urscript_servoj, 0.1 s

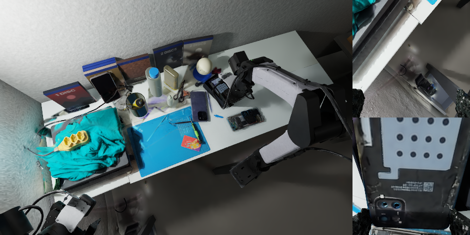R joints -17 98 64 -55 1 -16, 278 -403 50, -1 -2 -100, -3 -100 2, 74. L joints 5 71 69 -81 19 68, 212 275 189, 14 -31 -94, -91 -42 0, 85. Camera 147 -1 768, 27 -19 -94, -56 -83 1
servoj([-0.3019, 1.7099, 1.1102, -0.9659, 0.0247, -0.2826]) # right
rq_move(55) # right
servoj([0.0835, 1.2331, 1.2039, -1.4107, 0.3280, 1.1868]) # left
rq_move(23) # left

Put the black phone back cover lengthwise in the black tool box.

servoj([-0.3030, 1.7005, 1.1108, -0.9322, -0.0058, -0.2913]) # right
rq_move(67) # right
rq_move(24) # left
